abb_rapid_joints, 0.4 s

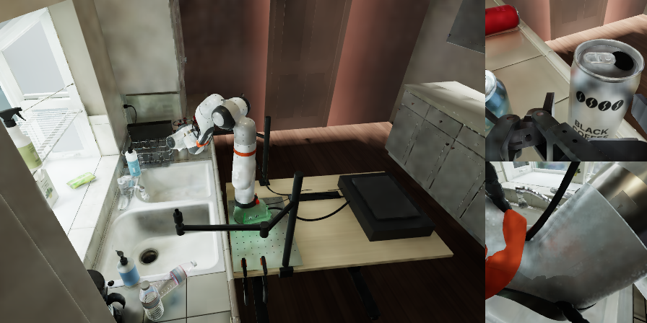R joints -14 -2 -27 -138 -82 115 -47, 244 -488 107, -44 -80 -41, -87 49 0, 77. Camera 128 1158 1090, -8 -80 -59, -99 10 0
MoveAbsJ [-14.5,-1.7,-27.3,-138.4,-82.1,115.0,-47.4], vmax, fine, tool0;
g_MoveTo 77.3;

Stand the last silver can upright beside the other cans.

MoveAbsJ [-10.2,-5.5,-23.3,-139.4,-69.5,109.3,-48.5], vmax, fine, tool0;
g_MoveTo 76.7;
